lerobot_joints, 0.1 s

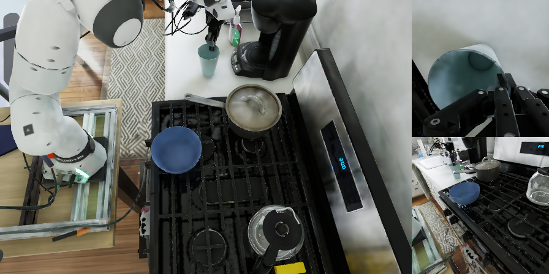R joints 16 34 28 -97 -20 118 78, 498 401 112, -6 -12 -99, 43 89 -13, 5. Camera 395 -406 905, 5 45 -89, 100 -9 0
{"j1.pos": 16.3, "j2.pos": 33.6, "j3.pos": 27.6, "j4.pos": -96.6, "j5.pos": -19.9, "j6.pos": 118.3, "j7.pos": 77.6, "grip.pos": 6}

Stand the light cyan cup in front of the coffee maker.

{"j1.pos": 16.2, "j2.pos": 33.0, "j3.pos": 27.5, "j4.pos": -97.2, "j5.pos": -19.7, "j6.pos": 118.4, "j7.pos": 77.5, "grip.pos": 0}
